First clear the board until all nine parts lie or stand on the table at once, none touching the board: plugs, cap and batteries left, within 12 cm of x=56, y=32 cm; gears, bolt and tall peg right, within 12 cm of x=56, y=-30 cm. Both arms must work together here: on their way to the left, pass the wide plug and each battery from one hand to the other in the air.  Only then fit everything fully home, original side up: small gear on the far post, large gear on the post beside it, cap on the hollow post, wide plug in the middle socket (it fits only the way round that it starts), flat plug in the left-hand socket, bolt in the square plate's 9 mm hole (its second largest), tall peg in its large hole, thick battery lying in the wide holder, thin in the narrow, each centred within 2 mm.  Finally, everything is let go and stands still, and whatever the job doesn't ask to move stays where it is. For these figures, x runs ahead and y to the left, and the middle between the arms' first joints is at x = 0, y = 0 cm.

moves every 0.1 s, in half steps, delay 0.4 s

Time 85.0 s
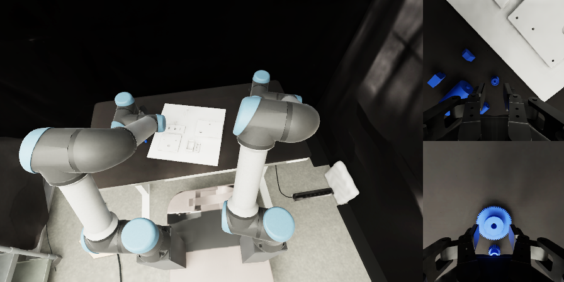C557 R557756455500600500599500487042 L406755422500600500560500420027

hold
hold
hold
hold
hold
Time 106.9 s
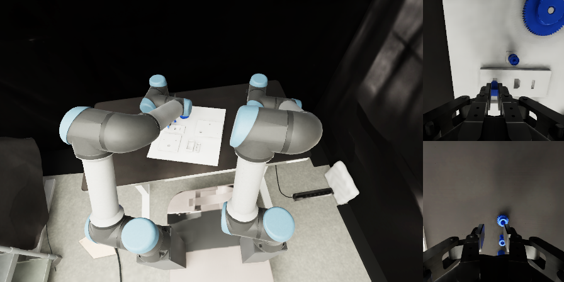C557 R554751441499600499599500486028 L437757444499599490599500487009

R502508496
R502506496
R502504496
R502504496
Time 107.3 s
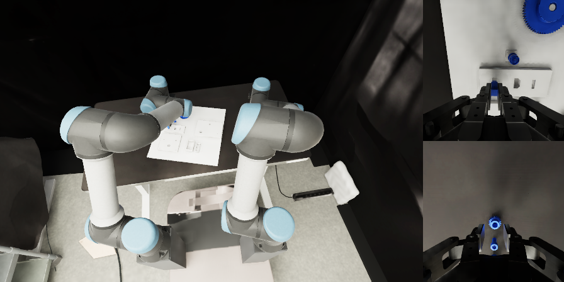C557 R556754441500600500599500486028 L437757443499599489599500486009

R502502498
R500502498
hold
hold
hold
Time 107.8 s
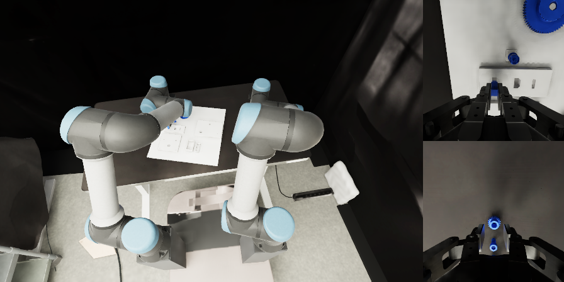C557 R556755440500600499599500486028 L437757443499599489599500486009

hold
R500512500 L500500502
R500524500 L500502502
R500534500
R500540500 L500504502
R500534500 L500506502
R500528500 L500508500
R500518500 L500508500
R500512500 L500508500
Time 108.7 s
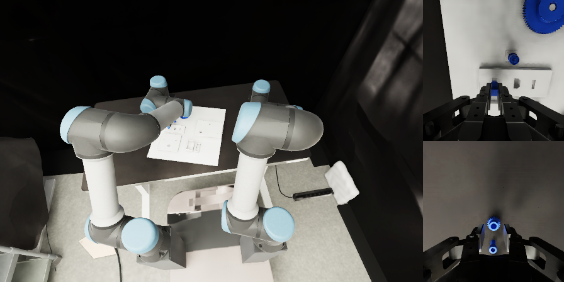C557 R556758440500600499599500486028 L437757443499599489599500486009

R500506500 L500508500
L500510500
R500500500500500500472 L500508500
R500500500500500500472 L500506500
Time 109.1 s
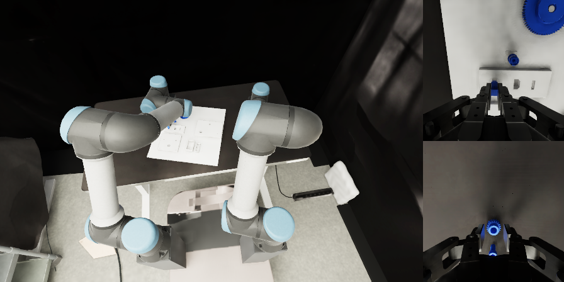C557 R556761440500600499599500486028 L437757444499599490599500486009

R500500500500500500472 L500504502
R500498500
R500498500500500500482
R500500500500500500486 L500502502502500500491
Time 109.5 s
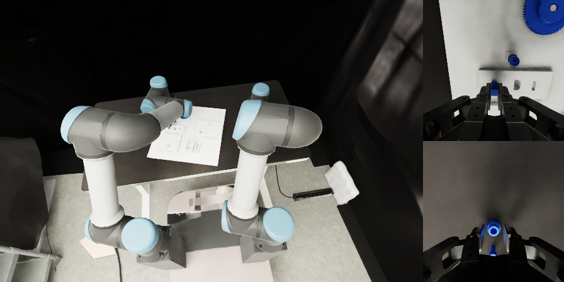C557 R556762440500600499599500486028 L437758443499599489599500486009

R500500500500500500486 L500502500506500500491
R500500500500500500486 L500502500510500499491
L500502498512500497491
L500498498514500497491
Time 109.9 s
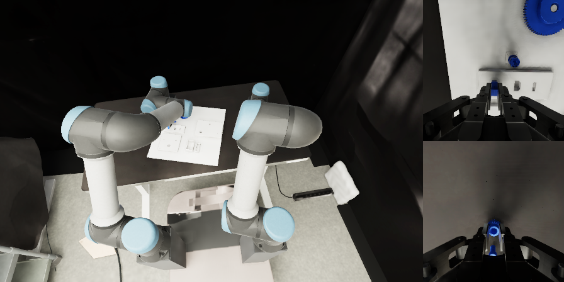C557 R556762440500600499599500486014 L437759444499599489599500486009

L500496498514500497491
L500496498514500497491
L500494498512500497491
L500494498508502499491
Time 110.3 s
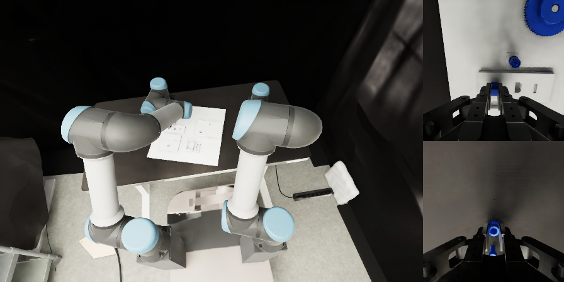C557 R556762440500600499599500486014 L437760444499600492599500487009

L500494498
L500492498
L500492498
L500492500
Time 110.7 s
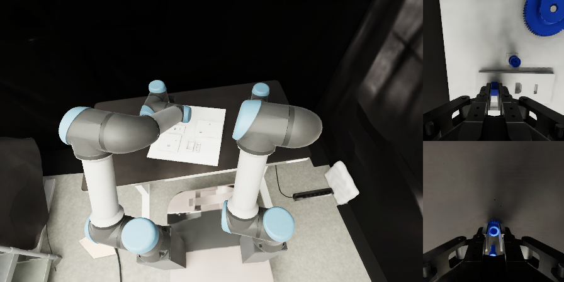C557 R556762440500600499599500486014 L437760443500600498599500487009

L500494500
hold
hold
hold
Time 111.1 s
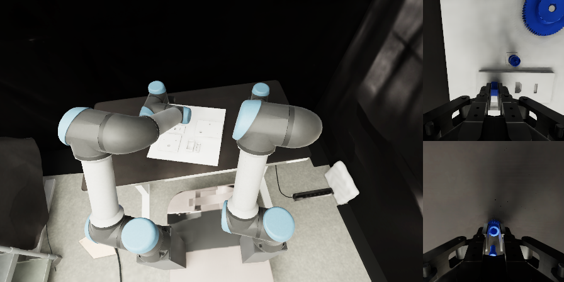C557 R556762440500600499599500486014 L437760443500600499599500486009

hold
hold
hold
L500504500
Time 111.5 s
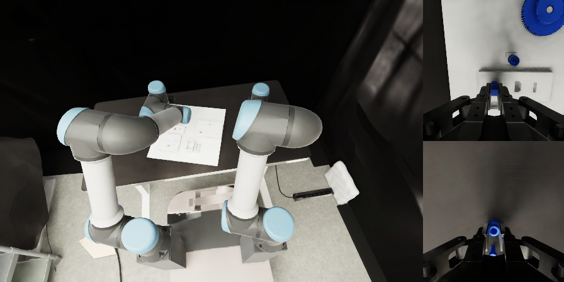C557 R556762440500600499599500486014 L437759443500600499599500486009

L500504500
L500506500
L500506500
L500506500
L500504500
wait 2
L500504500
L500506500
L500508500
L500508500
L500508500
L500506500
L500504500500498500514
L500502500500498500513
L500502500500500500513
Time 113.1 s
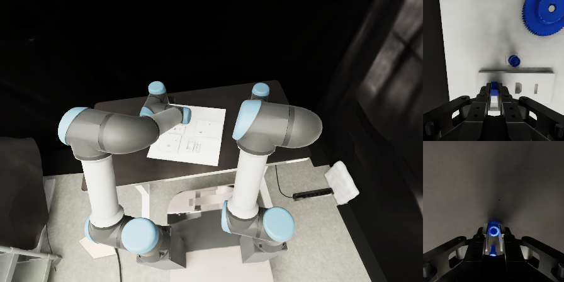C557 R556762440500600499599500486014 L437760443500600499599500486009

L500502498500500500513
L500502498500500500512
hold
hold
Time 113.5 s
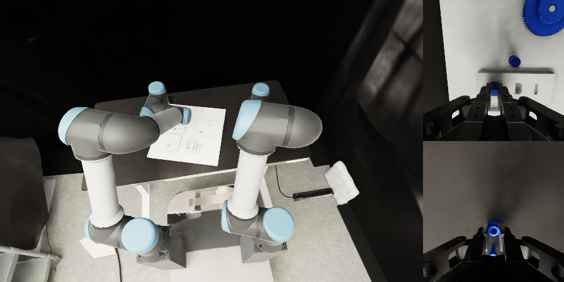C557 R556762440500600499599500486014 L437760443500600499599500486010

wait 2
R500486500 L500488500
R500474500 L500476500
R490448503 L494446502500496500500
R479422510 L490418503500490500500
R440416525504502500490 L470410504502470500500
R403418539 L448414502502450500500
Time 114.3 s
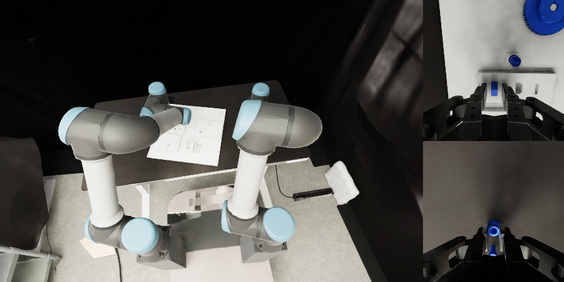C557 R556761440500600499599500486014 L437761443500600499599500486022

R361434553506506500490 L422432502502424500500
R333448563506506500490 L400448502502402500500
R314460570506508502490 L386464501502388500500
R304470573506508502490 L375472502502380500500
